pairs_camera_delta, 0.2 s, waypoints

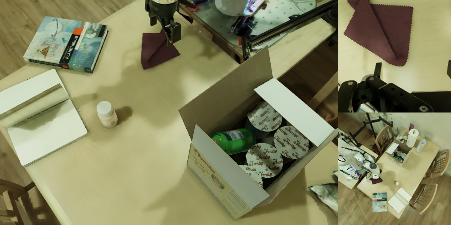R -23 -241 896, -6 41 91, 56 77 -30, 88. Camera 833, 0 -45 -89

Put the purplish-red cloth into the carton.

position x=+11 y=+27 z=+62 rotation rx=+1.6 ry=+1.9 rz=+3.4
